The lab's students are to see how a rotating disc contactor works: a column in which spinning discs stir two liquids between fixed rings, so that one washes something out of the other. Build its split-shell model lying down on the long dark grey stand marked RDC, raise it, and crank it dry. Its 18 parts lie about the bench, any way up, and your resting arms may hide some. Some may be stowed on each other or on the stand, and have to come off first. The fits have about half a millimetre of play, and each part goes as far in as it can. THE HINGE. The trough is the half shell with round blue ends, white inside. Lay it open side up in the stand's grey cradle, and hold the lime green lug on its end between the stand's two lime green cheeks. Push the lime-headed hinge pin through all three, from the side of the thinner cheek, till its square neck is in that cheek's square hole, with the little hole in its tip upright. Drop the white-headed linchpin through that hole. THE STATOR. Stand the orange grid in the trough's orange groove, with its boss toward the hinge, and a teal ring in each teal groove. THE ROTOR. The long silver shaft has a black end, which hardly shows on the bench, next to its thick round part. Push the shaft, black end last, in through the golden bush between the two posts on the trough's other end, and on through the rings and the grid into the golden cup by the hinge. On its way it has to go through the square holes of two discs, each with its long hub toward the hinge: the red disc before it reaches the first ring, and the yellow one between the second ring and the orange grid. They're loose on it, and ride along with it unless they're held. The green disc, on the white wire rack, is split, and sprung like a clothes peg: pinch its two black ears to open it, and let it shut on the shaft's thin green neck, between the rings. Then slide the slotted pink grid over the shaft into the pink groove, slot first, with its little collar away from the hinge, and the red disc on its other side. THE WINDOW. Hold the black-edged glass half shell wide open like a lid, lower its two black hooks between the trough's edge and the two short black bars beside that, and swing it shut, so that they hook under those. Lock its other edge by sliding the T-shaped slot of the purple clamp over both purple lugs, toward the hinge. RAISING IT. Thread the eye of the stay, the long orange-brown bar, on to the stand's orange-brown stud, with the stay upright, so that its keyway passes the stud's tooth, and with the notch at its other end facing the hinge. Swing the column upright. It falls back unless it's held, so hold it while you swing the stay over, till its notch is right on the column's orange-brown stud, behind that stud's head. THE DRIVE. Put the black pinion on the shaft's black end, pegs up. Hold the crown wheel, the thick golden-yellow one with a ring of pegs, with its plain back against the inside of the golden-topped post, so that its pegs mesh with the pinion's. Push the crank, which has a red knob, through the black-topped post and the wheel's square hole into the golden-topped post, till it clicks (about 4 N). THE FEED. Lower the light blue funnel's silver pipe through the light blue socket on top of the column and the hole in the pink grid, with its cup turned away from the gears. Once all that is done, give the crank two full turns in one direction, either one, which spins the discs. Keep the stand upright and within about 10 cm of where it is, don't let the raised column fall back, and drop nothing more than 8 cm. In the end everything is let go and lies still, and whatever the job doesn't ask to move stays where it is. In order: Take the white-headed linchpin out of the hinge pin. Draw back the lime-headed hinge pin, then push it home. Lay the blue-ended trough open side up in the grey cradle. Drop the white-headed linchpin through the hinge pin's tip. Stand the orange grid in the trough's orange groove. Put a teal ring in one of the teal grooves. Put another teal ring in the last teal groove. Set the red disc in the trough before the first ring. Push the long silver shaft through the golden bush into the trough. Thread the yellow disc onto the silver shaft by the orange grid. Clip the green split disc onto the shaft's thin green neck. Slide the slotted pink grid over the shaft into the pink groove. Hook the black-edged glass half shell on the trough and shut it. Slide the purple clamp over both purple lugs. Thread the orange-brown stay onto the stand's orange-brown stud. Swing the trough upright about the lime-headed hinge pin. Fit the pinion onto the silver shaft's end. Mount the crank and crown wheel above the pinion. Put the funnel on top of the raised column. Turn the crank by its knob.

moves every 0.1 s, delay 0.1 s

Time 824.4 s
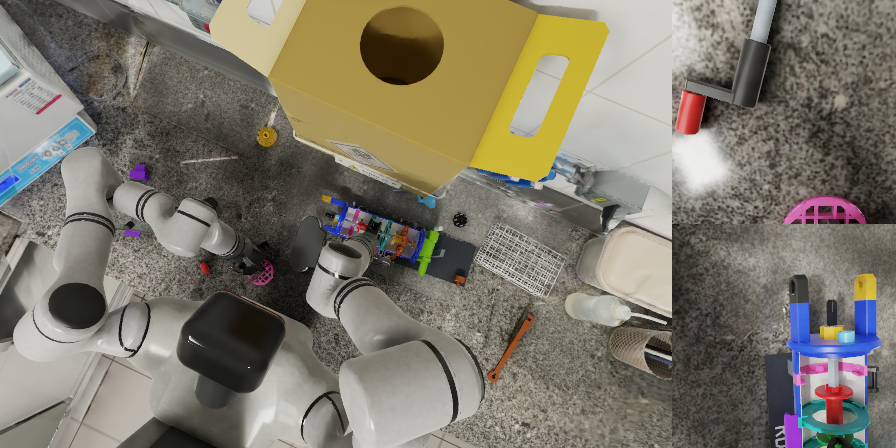C583 R520706267524595522532471590026e518582227 L457732253518597482572500569030e395666287

hold
L500501499500499501469
L500501499500499501469
L500500500500500500482
L499500500500500500486
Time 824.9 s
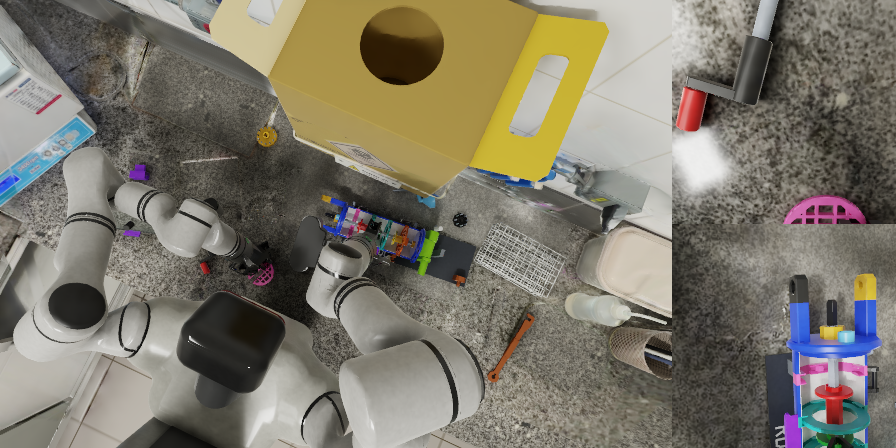C583 R520706267524595522532471590026e518582226 L457733252517597482572500569014e396666287

L499500500500500500486
L499500500500500500486
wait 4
R497488498497492500494 L500490500
R493477496494485499494 L500480500
R492472499494486500500 L506473503497501495490
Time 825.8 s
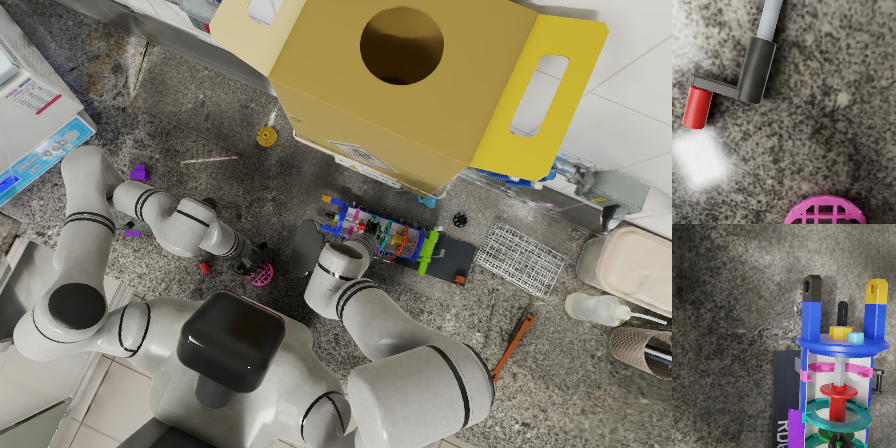C583 R519703266523595521522474594023e520581225 L457730252518597482572500570014e395665287

R493473499494486500500 L510471505494502489490
R494474499494486500500 L514475509495502485490
R493475498494485500500 L518480511497502483490
R493476499494484500500 L521483512500502482490e472512481
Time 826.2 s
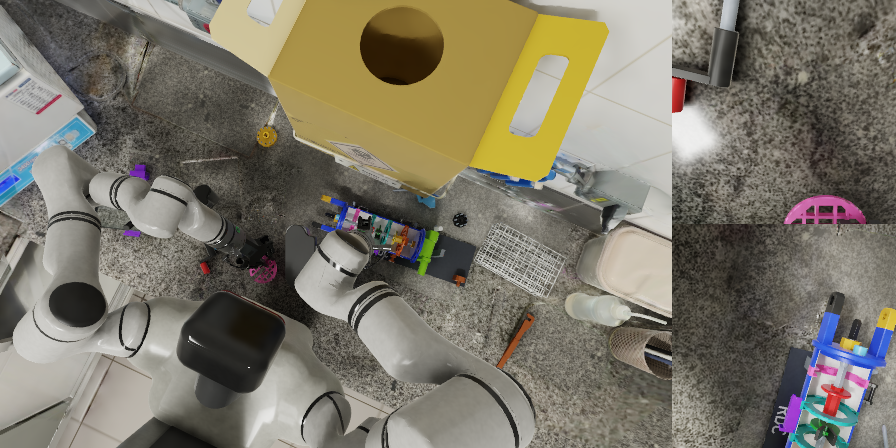C583 R516692266519597517498483599021e527580220 L462719255533591475575491566014e387663286

R493476499494484500500 L521484511501502481490e475516477
R492477499494485501500 L521485508502503481490
R492477499494484501500e509504500 L522486508503502481490
R493478499494484501500 L522486508503502481490
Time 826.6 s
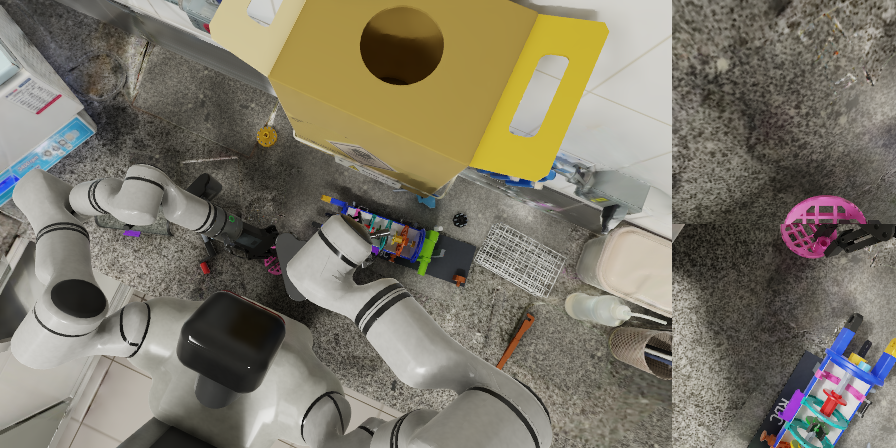C583 R513682265515598512473492596021e531580218 L471712259555580476573468561014e377668278

R494479499494484501500 L522486508504502481490
R493479499494484501500 L522486508504502481490
R492479499494484501500 L521486507503503481490
R492481499494484502500 L520486506502504481490
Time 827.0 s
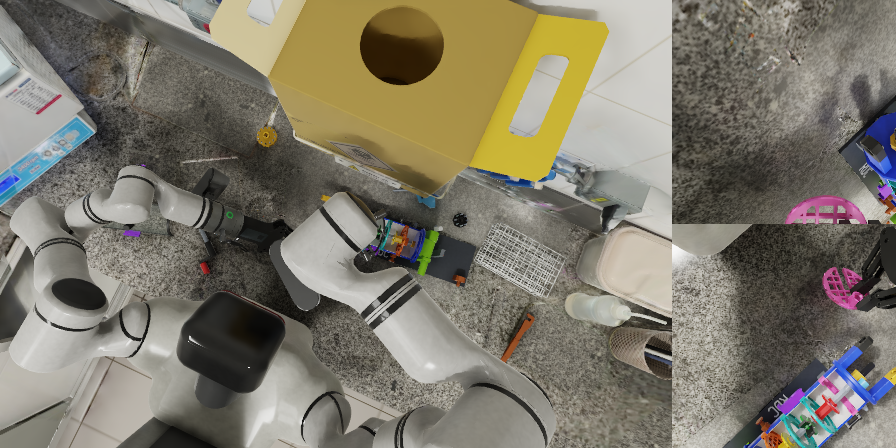C583 R510673265512599507450500586021e532581219 L479707263574564478564445553014e372674267

R492482499495483502500 L519486505502504481490
R493482499495483502500 L518486504502504481490
R492482499495483502500 L518486503502505481490
R493485499495483502500 L517486502502504481490
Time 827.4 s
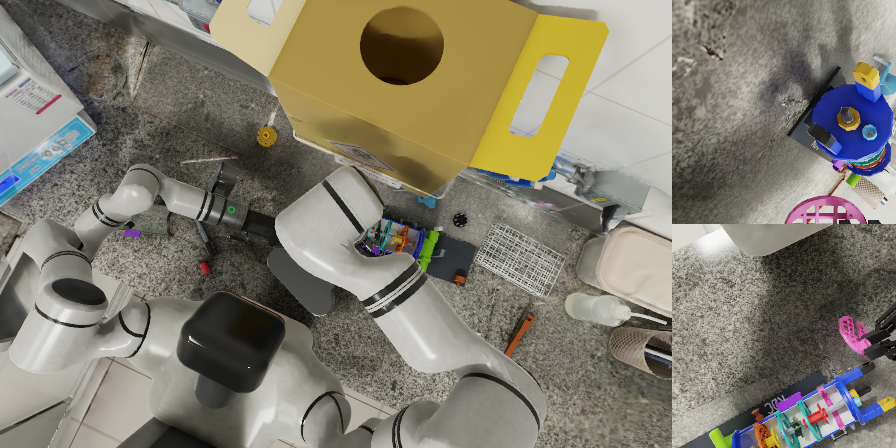C583 R507665266508600503429504570021e531582221 L486702265586543474551426544014e373681258

R492486499495483502500 L516485501502504481490
R493488499495483503500 L515485499502505481490
R493489498495483503500 L514484498502505481490
R494492498495483503500 L514482497501505480490
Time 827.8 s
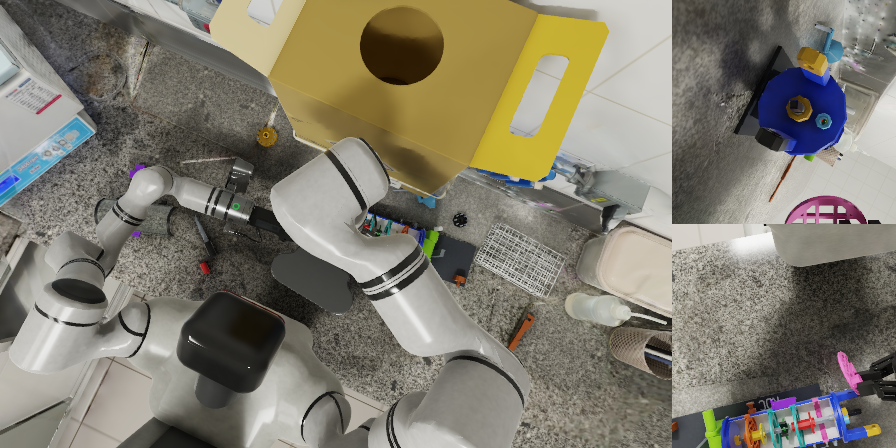C583 R504659266504600498413505549021e529583224 L492697265593521469532412536014e379687254

R493495498496484503500 L514482497500505482490
R496499499498491502500 L510487498499504489490
R498502499498494501500 L509489499499503492490
R499504499498494501500 L508490500500503493490
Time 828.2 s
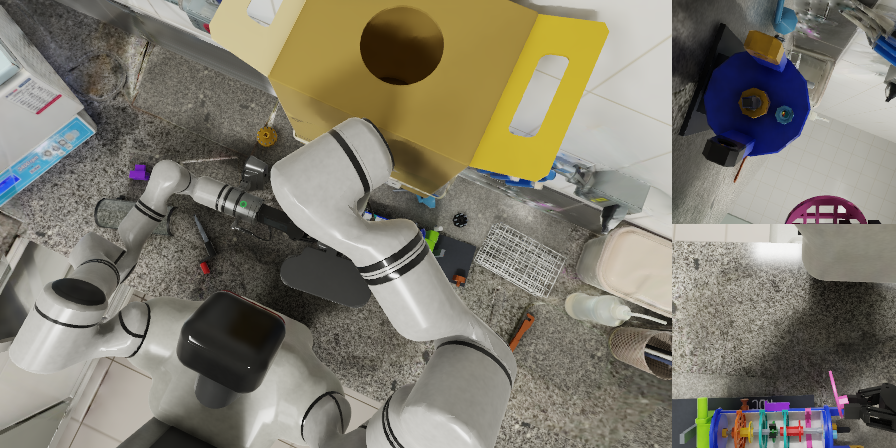C583 R502657265501600494405503531021e528585227 L496692265593502463515407534014e387690253

R499504499499495501500 L508490500499503494490
R499504500499496501500 L507491500499502495490
R499503500499496501500 L506493500500502496490e503497509
R500502500500497501500 L505494500500502496490e501496510
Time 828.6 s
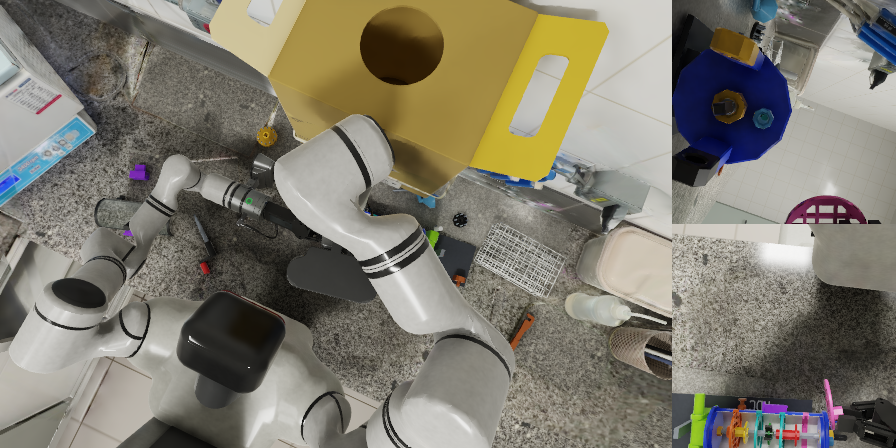C583 R501658265501600492403502524021e528586228 L499689264591495460510406534014e392691256

R500502500500497501500 L504495503500501497490
R500502500500497501500 L504495502499501497490
R499502500499497500500 L504495500499501497490
L503496500
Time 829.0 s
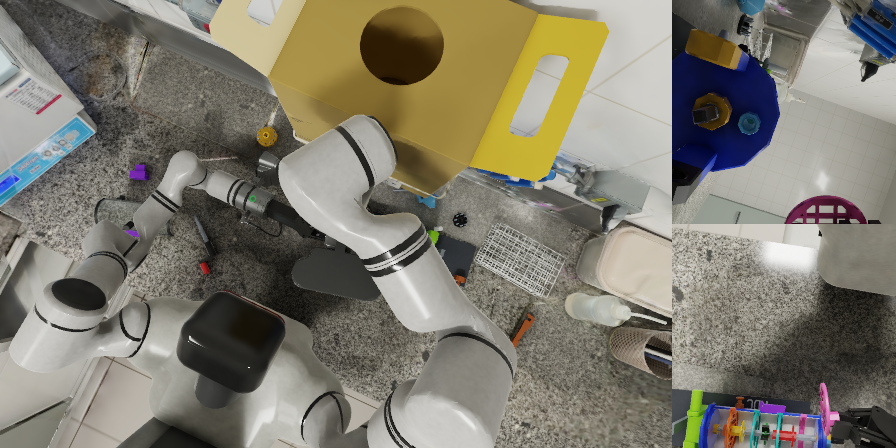C583 R501659265500600492402501520021e529586228 L500688265590491458506406534014e393690259

L501497500
L501498501
hold
hold
hold
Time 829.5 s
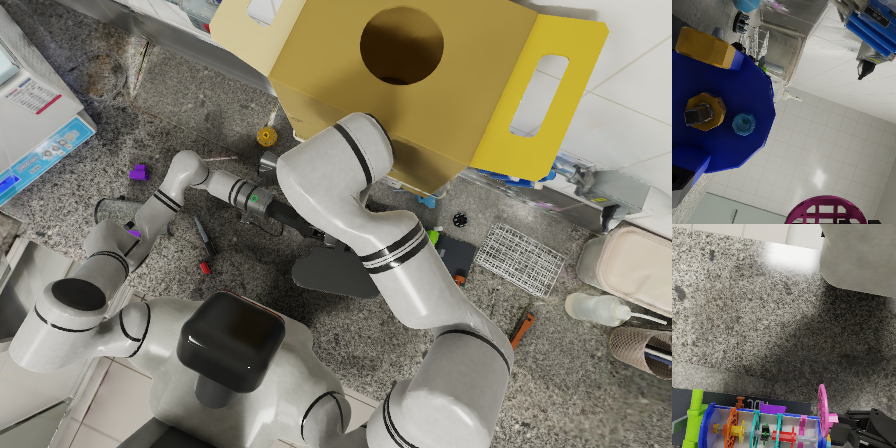C583 R501659265500600491402502519021e529587228 L501687265590490458505406534014e393690259

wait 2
R500514495
R499528490
R499533488
R498533488500501501500
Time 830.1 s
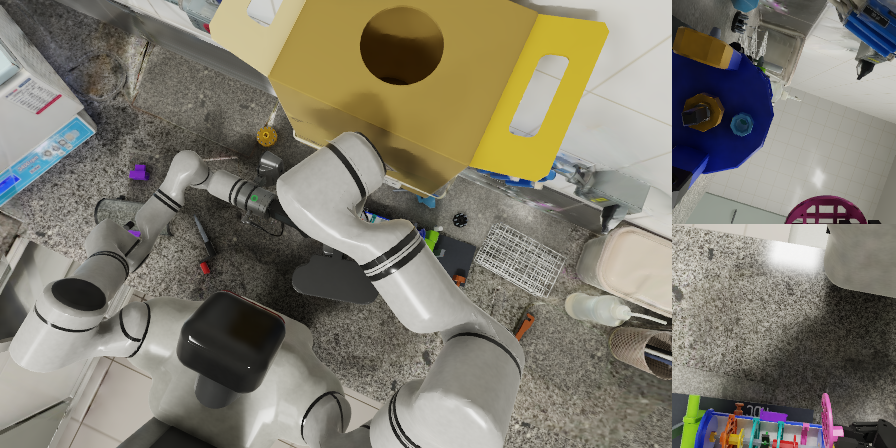C583 R501667262501600491402502518021e531587228 L501687265590490458505406534014e394690259

R499531491
R501527494
R501522495
R501518496
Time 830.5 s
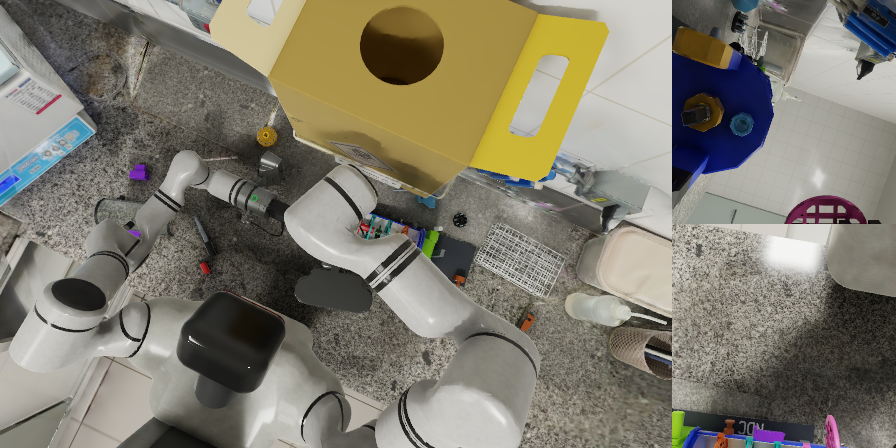C583 R500679258500600491402502519021e535589227 L501687265590490458505406534014e394690259

R501515498e506508505
R501513498e505508505
R501511498
R501509498
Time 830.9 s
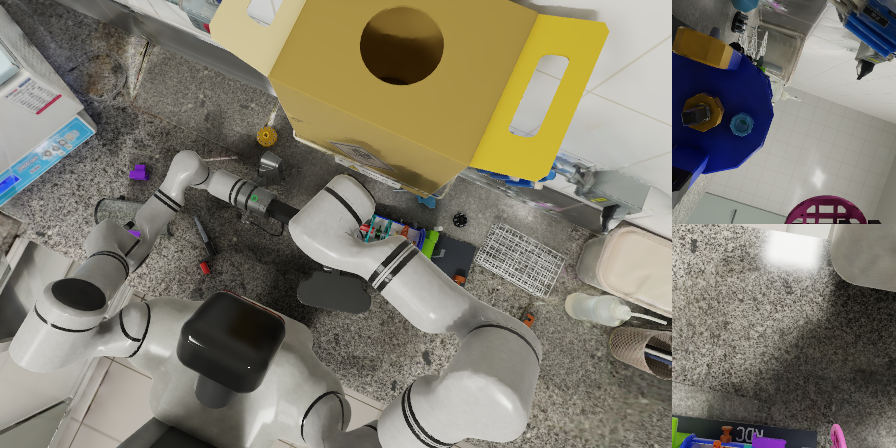C583 R500684258500600491402502519021e537591228 L501687265590490458505406534014e394690259

R501506499
R501505499
R501506499
R501506498
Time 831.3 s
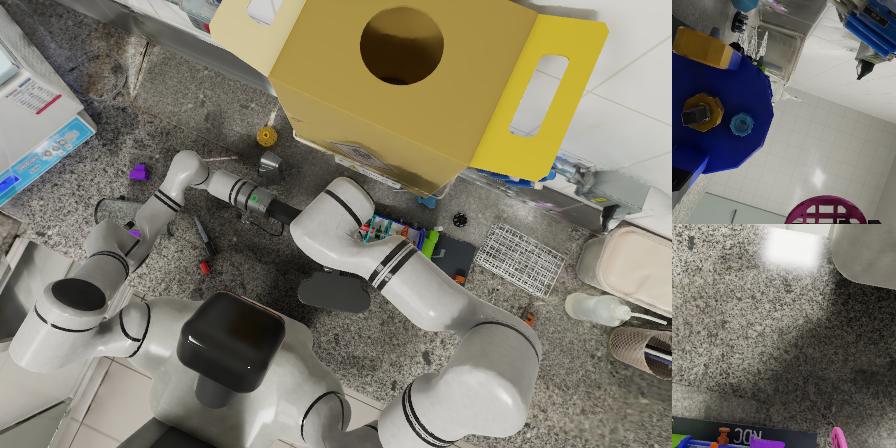C583 R500686258500600491402501519021e537592229 L501687265590490458505406534014e394690259

R501506498
R501506498
R501504499
R501502499
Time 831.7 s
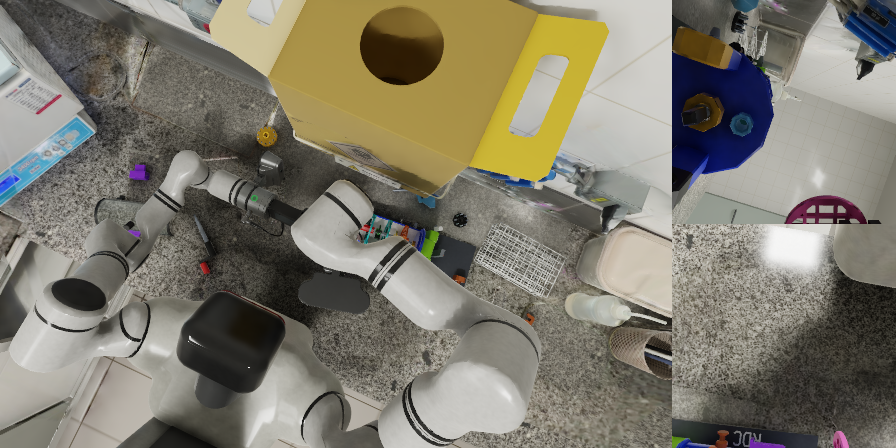C583 R500688257500600491402501519021e538592229 L501687265590490458505406534014e394690259

hold
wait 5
R500500500499500500479
R500500500499500500479
R500500500499500500490
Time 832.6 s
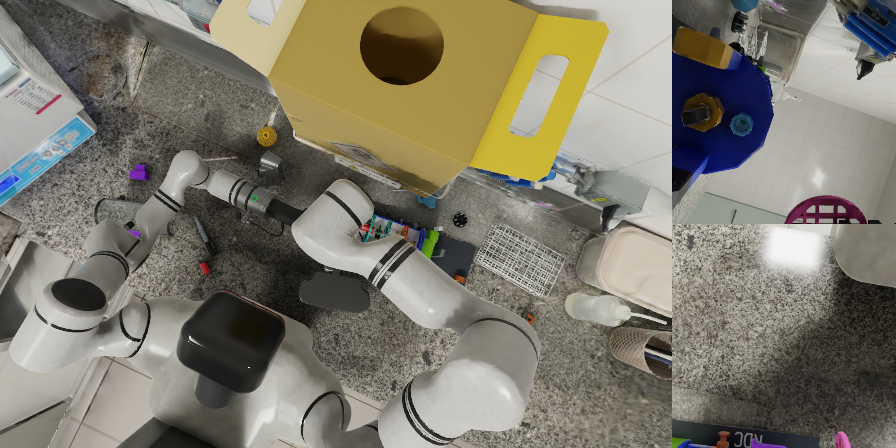C583 R500689257500600491402502519007e538593230 L501687265590489458505406534014e394690259

hold
hold
hold
hold
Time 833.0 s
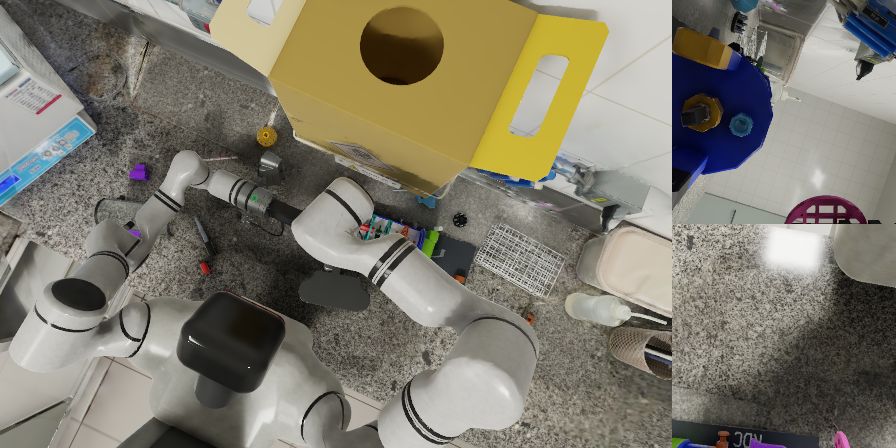C583 R500689257500600491402502519004e537593230 L501687265590489458505406534014e394690259

hold
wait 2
L500500500500500500514
L500500500500500500511
L500500500500500500509
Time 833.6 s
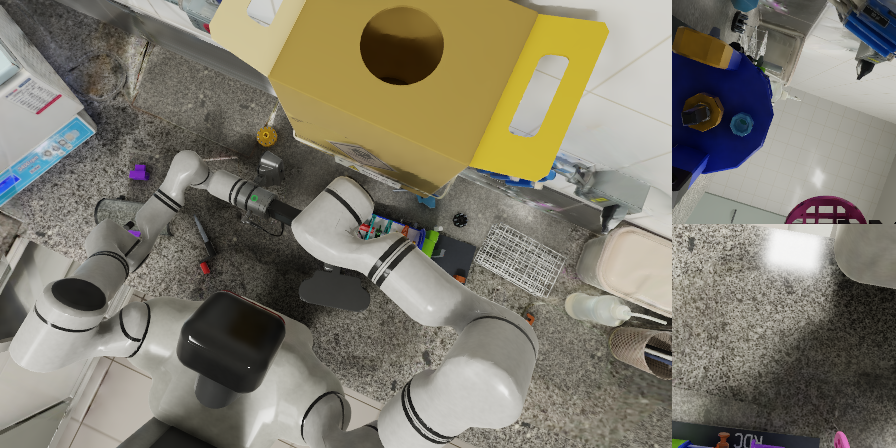C583 R500689257500599490402502519004e537593230 L501687265590489458505406534020e394690259

hold
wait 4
L492501504
L485502507
L488502506
